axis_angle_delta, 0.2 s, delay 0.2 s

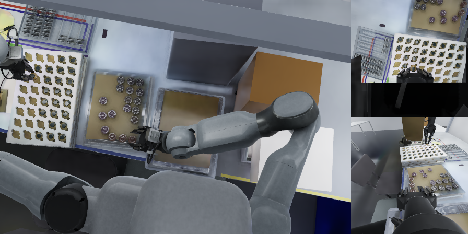R 220 192 105, 0 65 -76, 100 0 0, 43. L 389 632 115, 2 -4 -100, -96 -27 -1, 31. Camera 114 -4 1320, 18 4 -98, 19 -98 0

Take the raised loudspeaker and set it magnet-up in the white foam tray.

right position: -0.2 0.4 -1.6; rotation: -0.77 0.00 0.63 0.3; gripper: 4.4
left position: -0.2 0.4 -1.3; rotation: 0.81 0.55 -0.18 2.7; gripper: 0.0
